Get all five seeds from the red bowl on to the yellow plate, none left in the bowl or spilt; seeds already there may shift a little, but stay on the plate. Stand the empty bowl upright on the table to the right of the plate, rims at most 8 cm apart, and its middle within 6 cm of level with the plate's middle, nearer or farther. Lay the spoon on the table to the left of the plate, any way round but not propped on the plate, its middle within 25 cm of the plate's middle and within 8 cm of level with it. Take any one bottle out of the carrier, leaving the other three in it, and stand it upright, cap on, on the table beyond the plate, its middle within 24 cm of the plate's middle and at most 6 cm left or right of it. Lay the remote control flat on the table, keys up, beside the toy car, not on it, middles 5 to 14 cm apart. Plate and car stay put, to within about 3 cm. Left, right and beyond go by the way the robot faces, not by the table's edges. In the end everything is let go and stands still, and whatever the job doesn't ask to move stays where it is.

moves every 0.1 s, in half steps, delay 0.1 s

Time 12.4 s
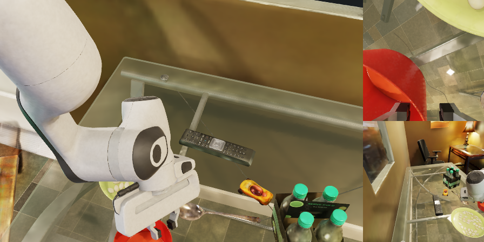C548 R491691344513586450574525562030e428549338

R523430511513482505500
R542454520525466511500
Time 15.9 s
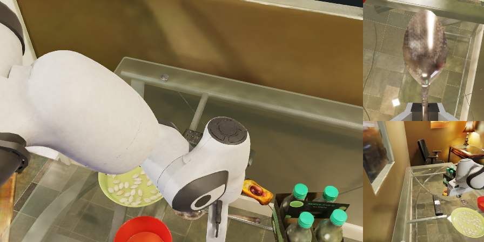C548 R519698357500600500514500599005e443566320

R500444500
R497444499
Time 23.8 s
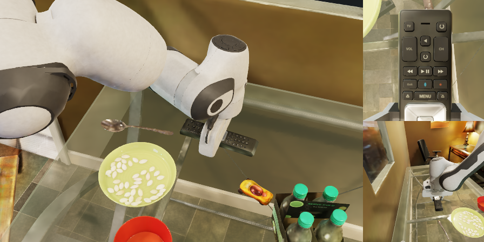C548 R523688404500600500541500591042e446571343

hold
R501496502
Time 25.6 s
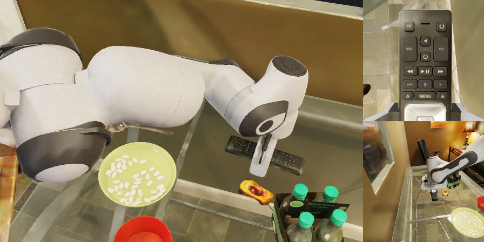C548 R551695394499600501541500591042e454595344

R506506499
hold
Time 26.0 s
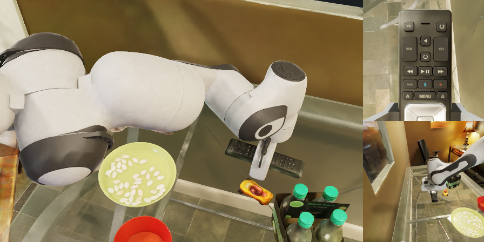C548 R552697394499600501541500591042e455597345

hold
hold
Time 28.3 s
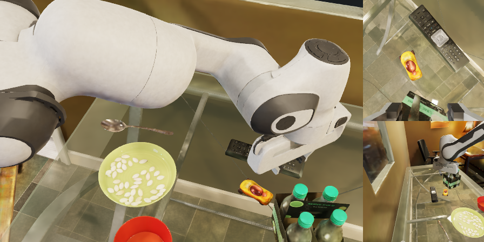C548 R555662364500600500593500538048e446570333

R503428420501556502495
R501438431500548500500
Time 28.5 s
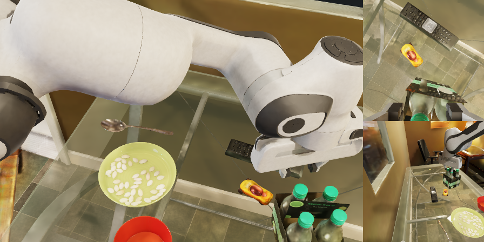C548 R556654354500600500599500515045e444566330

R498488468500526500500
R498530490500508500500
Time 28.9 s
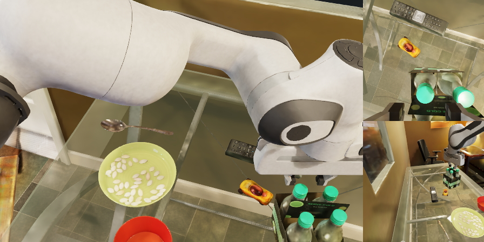C548 R556652347500600500600500498043e443564329

R501488497
R497494499
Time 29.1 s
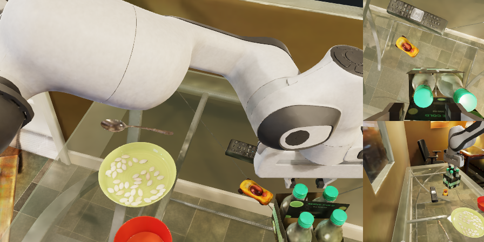C548 R556653347500600500600500497043e443565329

R498502501
hold
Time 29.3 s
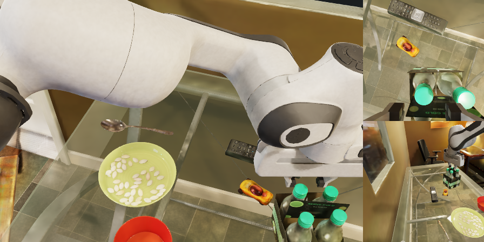C548 R556652347500600499600500497043e443565329

hold
hold
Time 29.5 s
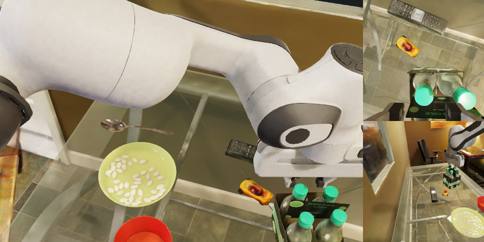C548 R556652347500600500600500497043e443565329

R499522503
R497544503
R499554503
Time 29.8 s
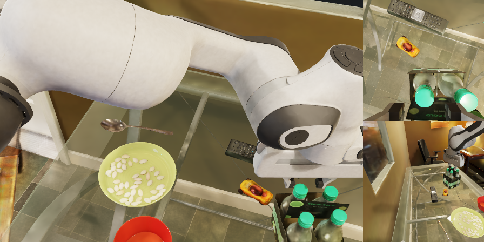C548 R556656347500600500600500497043e444566329

R501544502
R502522499
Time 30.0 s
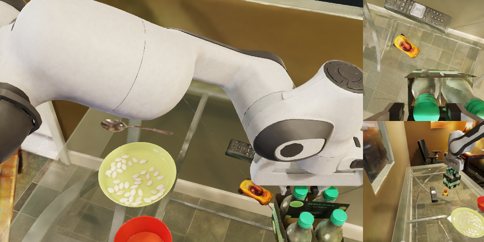C548 R556661347500600500600500497043e445567329

R500516500
R502510499500500500460
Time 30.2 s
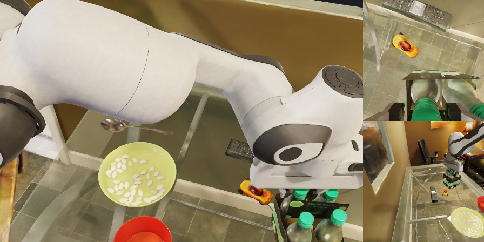C548 R556663348500600500600500497043e445568329

R500504500500498500460
R502500499500498500474
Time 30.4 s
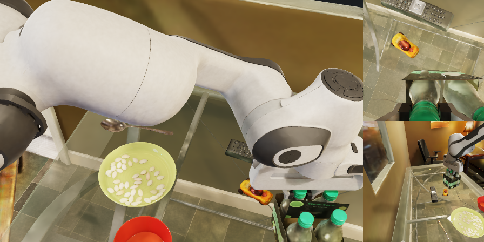C548 R556664348500600500600500498026e446569329

R500500500500500500475
R500500500500500500475
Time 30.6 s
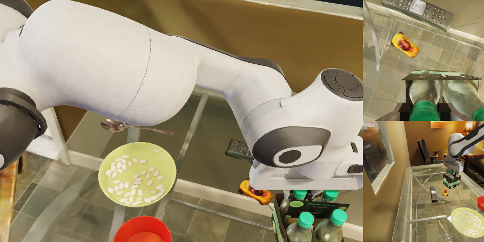C548 R556664348500600500600500498026e445569329

R500500500500500500475
R500466500
R500432500
R499392498
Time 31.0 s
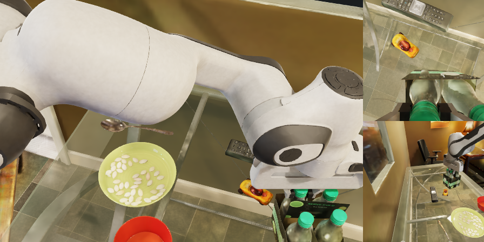C548 R556660348500600500600500498026e445567329

R497380499
R497402499
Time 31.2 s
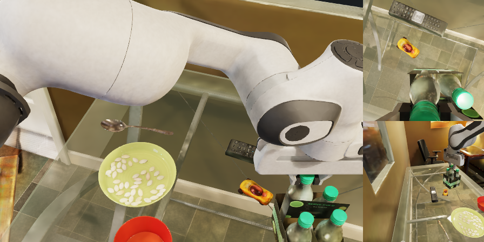C548 R556648347500600500600500498026e442563329

R498420501
R498462501
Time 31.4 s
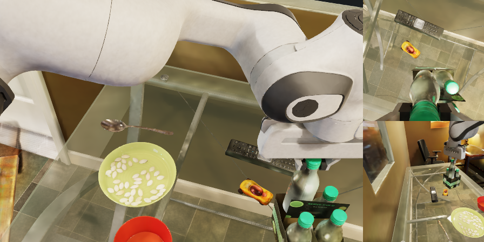C548 R556638347500600500600500498026e440560329

R498488501
R498506501
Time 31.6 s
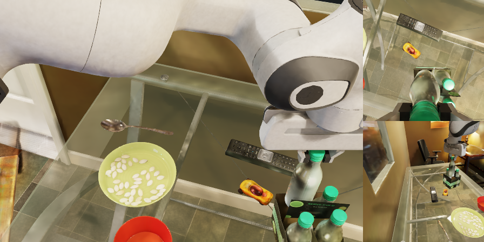C548 R556634347500600500600500498026e439560329

hold
hold
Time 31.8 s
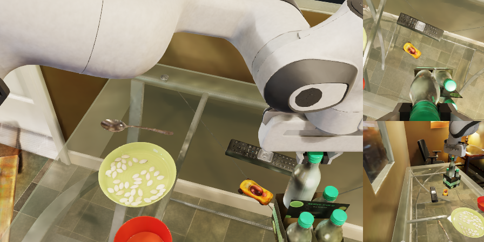C548 R556635347500600500600500498026e439560329

hold
hold
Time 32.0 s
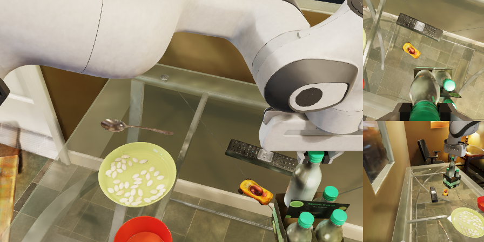C548 R556635347500600500600500498026e439560329

hold
R477490522
R457484544
R433484570
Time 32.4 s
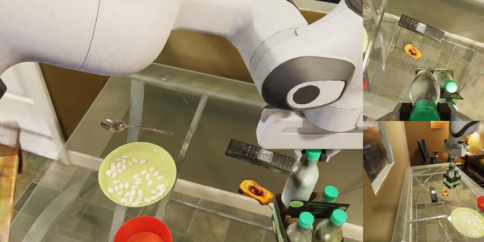C548 R552633352499600501600501498026e436556331

R428492577
R427510576
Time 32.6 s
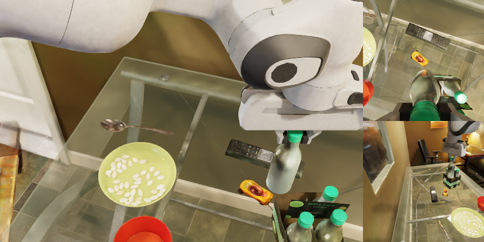C548 R546632358499600500600501499026e432552332

R429520575
R430536572
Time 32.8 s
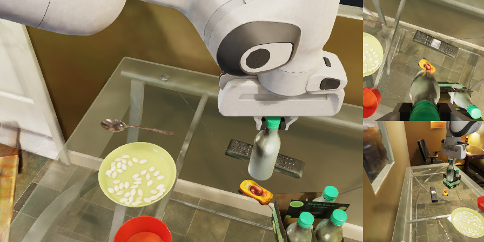C548 R538633366499600500600501499026e428548334

R432546571
R438558566
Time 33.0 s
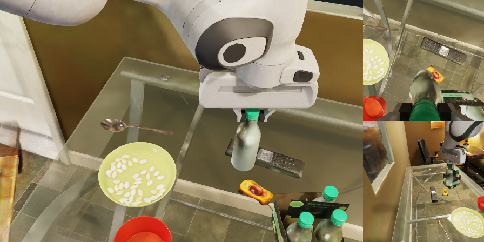C548 R531637374499600500600501499026e425546336

R443562562
R448572555
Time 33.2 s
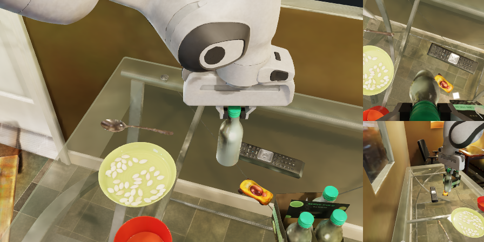C548 R524643381499600501600501498026e423545338

R453578550
R473576532
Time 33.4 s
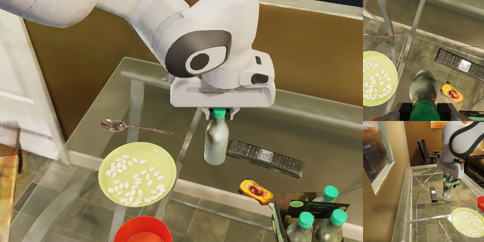C548 R518651387499600500600501498026e423546340

R490570516
R504544500
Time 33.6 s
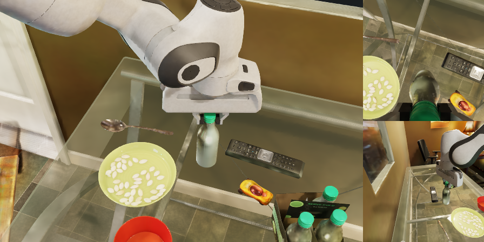C548 R515659391499600500600501498026e426547341

R504526500
R502506504
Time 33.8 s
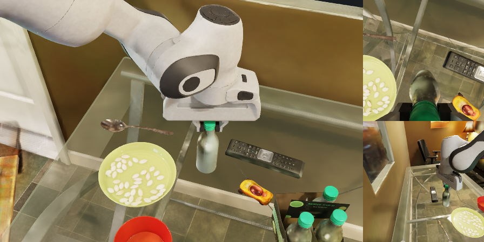C548 R516663390499600501600501498026e428549342

hold
hold
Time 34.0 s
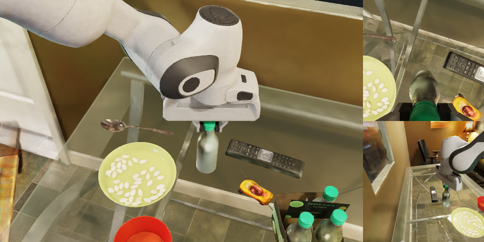C548 R515663391499600501600501498026e428549342

hold
hold
hold
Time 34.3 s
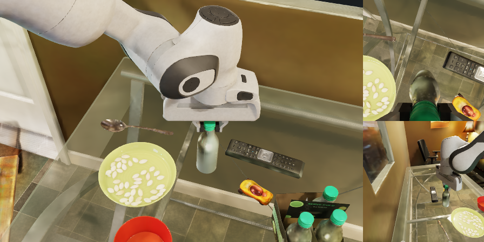C548 R516663391500600500600500498026e428549342

hold
hold
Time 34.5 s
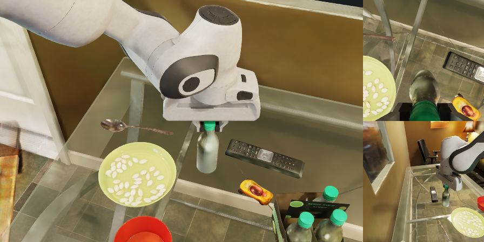C548 R516663391500600500600500498026e428549342

R502502499500500500522
R500500500500500500522
R500500500500500500522
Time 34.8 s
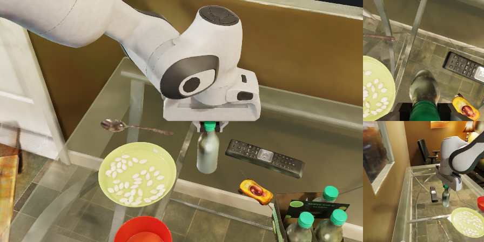C548 R516663391500600500600500498035e428549342

hold
hold
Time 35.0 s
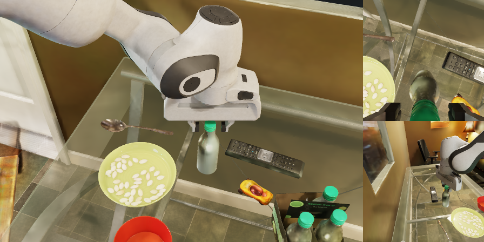C548 R516663391500600500600500498048e428549342

hold
hold
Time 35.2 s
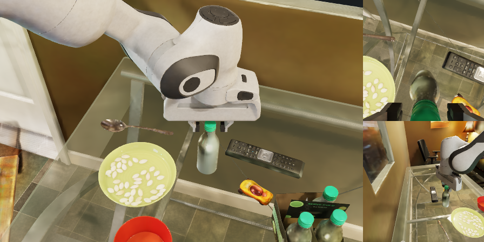C548 R516663391500600500600500498047e428549342

hold
R499474498
R500446500
R483432492500500500514
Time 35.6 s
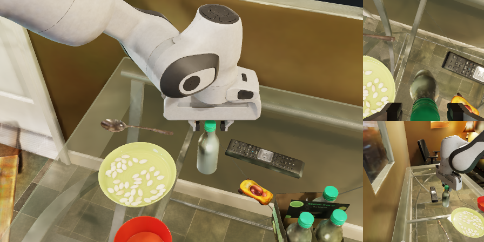C548 R516661390500600500600500498047e426548342

R466440487501500502514
R451464479501500502524
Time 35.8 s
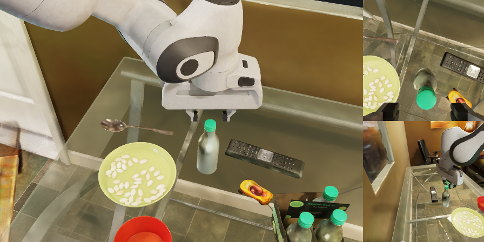C548 R513652389500600500600500498062e421544341

R448472478500500500516
R468484488502500499509
